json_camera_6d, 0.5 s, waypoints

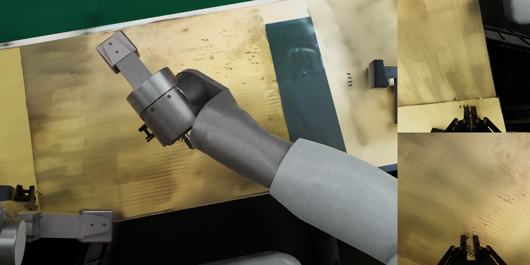R -58 -18 966, -8 6 99, 81 -58 10, 10. L -277 129 938, -8 3 100, -5 100 -3, 1. Camera 968, 0 -18 -98
{"right": {"position": [-0.058, -0.018, 0.966], "rotation": [-0.584, -0.812, 0.006, 0.808, -0.581, 0.100], "gripper": 0.010}, "left": {"position": [-0.277, 0.129, 0.938], "rotation": [0.996, 0.050, 0.078, -0.048, 0.998, -0.035], "gripper": 0.001}}

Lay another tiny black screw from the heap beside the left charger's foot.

{"right": {"position": [-0.060, -0.016, 0.967], "rotation": [-0.585, -0.811, 0.007, 0.807, -0.582, 0.105], "gripper": 0.009}, "left": {"position": [-0.277, 0.132, 0.939], "rotation": [0.996, 0.048, 0.075, -0.045, 0.998, -0.039], "gripper": 0.000}}
